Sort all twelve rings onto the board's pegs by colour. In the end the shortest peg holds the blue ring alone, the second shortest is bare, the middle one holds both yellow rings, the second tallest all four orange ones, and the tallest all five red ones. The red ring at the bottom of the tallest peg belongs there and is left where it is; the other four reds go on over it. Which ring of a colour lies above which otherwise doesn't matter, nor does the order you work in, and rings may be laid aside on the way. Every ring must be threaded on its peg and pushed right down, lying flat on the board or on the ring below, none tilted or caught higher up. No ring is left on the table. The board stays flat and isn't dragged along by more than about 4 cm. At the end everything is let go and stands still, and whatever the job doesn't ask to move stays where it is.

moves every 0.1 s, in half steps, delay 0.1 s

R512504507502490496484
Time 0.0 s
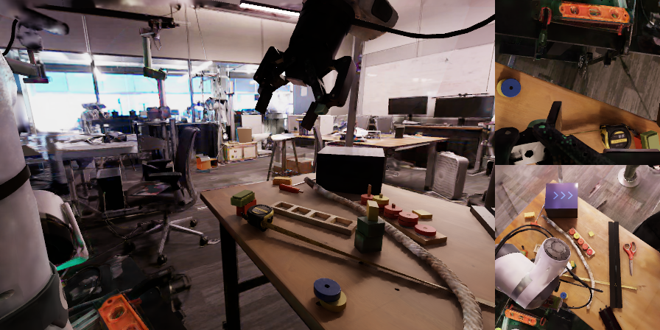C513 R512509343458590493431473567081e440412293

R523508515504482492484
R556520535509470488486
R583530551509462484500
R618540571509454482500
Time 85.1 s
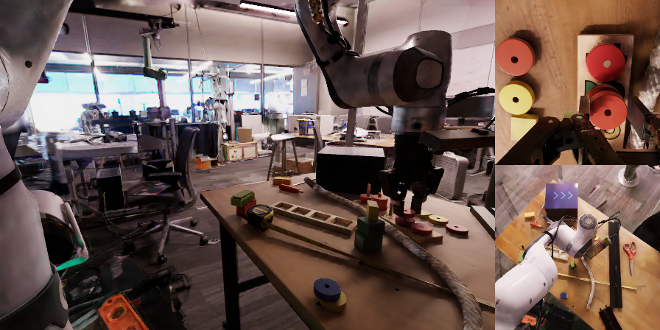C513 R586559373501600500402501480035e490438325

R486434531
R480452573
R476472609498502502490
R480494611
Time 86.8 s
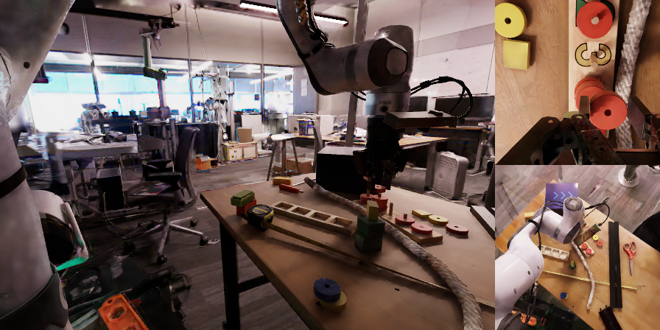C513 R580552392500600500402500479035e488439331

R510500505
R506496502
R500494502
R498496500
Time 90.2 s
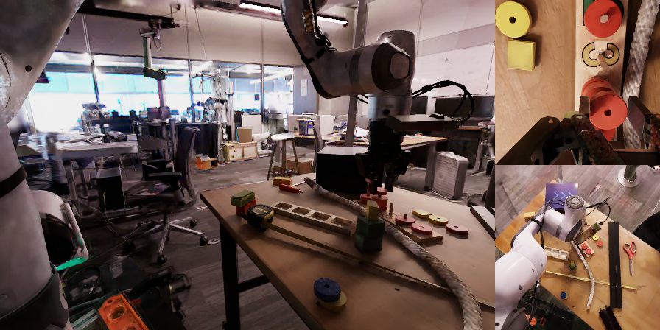C513 R581554393500600499402500480035e490441332

R504508502
R502508502
R502508502
R502508502
R500504500
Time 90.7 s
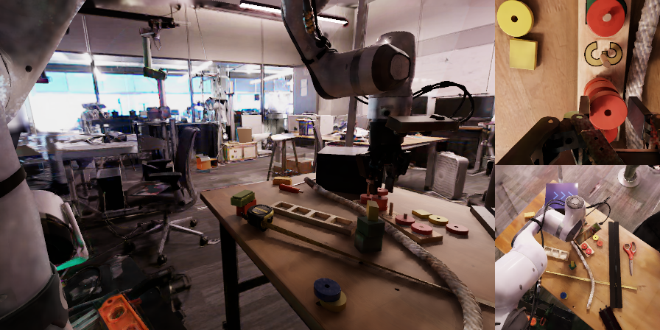C513 R582555394500600499402500480035e490442332

R500490500
R498486500
R498484498
R498486498
R500490498502500498490
R500494496
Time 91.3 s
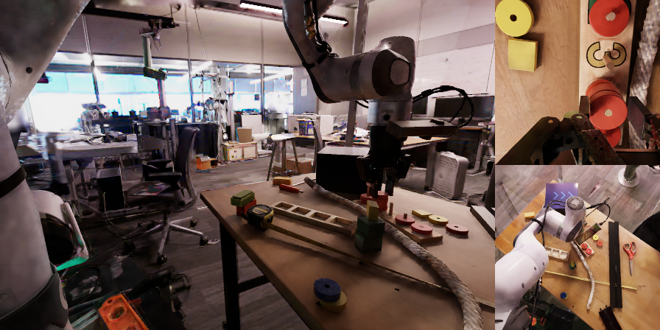C513 R582556394500600500402500480035e491443332

R500498494
R498502492
R497502490
R495502490
R495502490500500500521
R493500490500500500521
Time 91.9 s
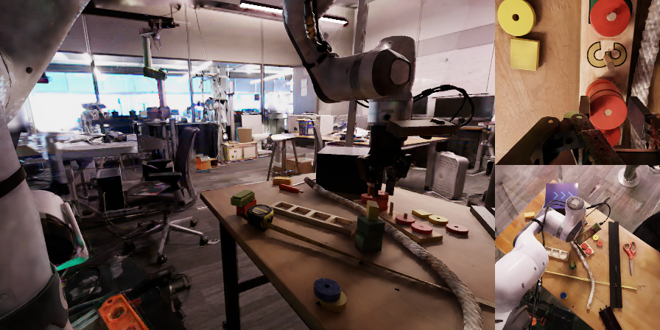C513 R583556394501600500402501480035e491443332

R489488479498500502530
R486478471498500504521
R504474436500500500512
R520468403502500496500
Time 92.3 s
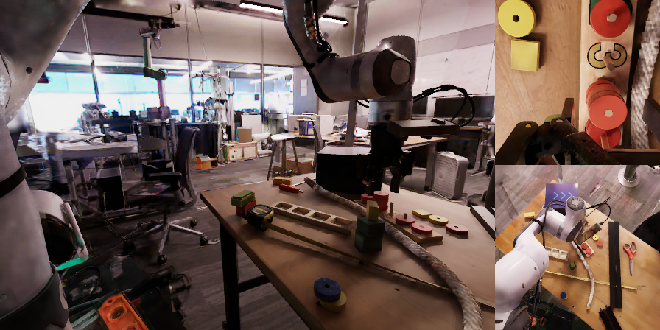C513 R583556393501600500402501480064e491443332

R521488379
R515508373
R497536408
R485554447
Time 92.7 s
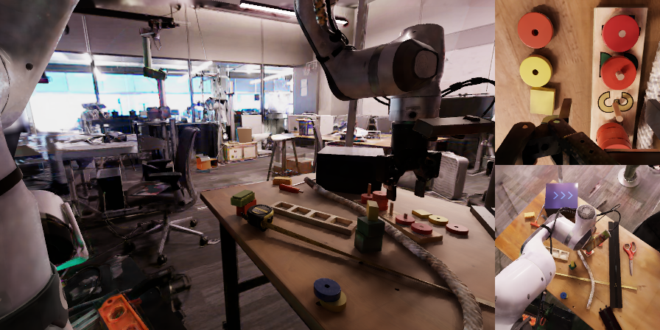C513 R589556379502600500402502481065e492440327

R471552476502498502491
R469546488500498504491
R476530493500498504494
R484516495
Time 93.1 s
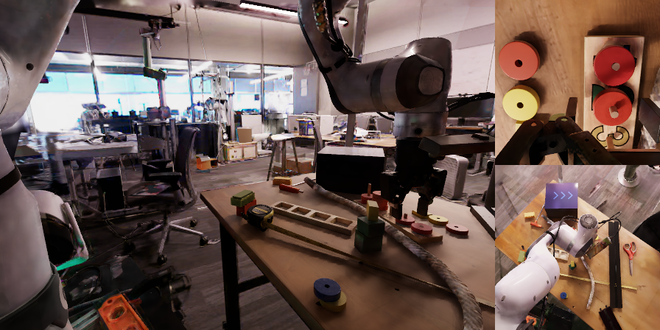C513 R587563374501600499402501481055e493441326

R488504497
R490500497
R492500498
R492500498
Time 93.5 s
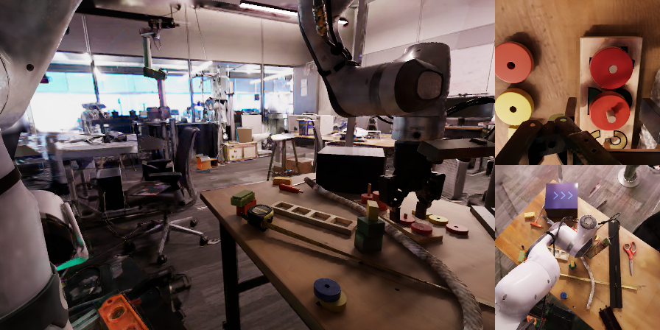C513 R587564374501600499402500481057e493441326

R492498498
R492496498
R494494498
R494492498
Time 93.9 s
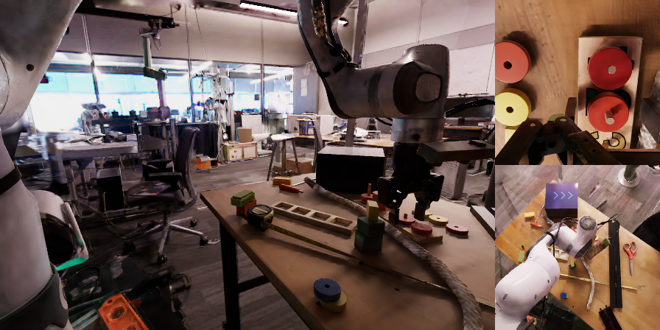C513 R586565374501600499402500480057e493441326

R496492498
R498494498
R498498500
hold
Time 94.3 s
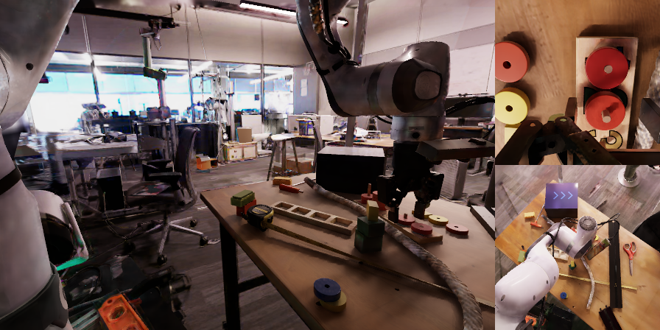C513 R586564373501600500402501481057e492440326

hold
hold
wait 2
R502500500500500500470
R500500502500500498470
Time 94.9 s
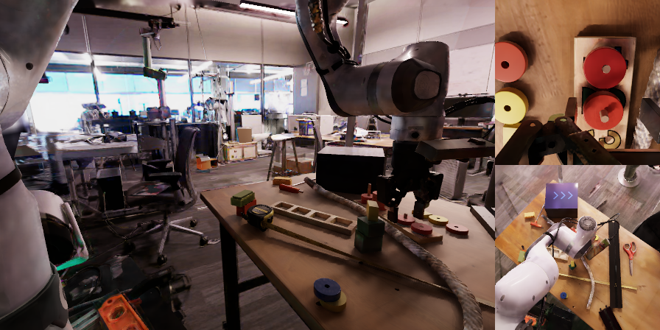C513 R585564373500600500402500481055e492440326

R500500502500500498473
R500500500500500498483
R498500500500500500491
R498500498500500500492
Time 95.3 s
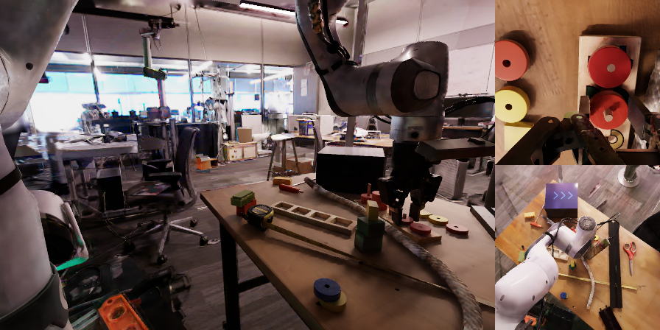C513 R586564374501600500402501480035e492440326

R498500498500500500492
hold
R494486496500500502490
R490474495498500504490
R492454496
R492436496
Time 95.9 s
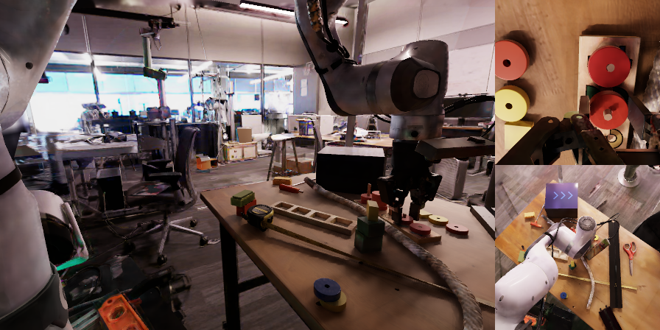C513 R585563374501600500402501480035e491439326

R492424498
R494418500
R490426535
R486436569498502502490
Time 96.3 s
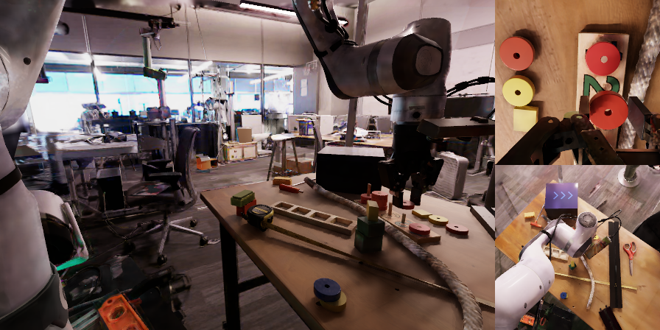C513 R585553374501600500402501480035e488436324

R479458619
R475478653
R479496651
R490510636
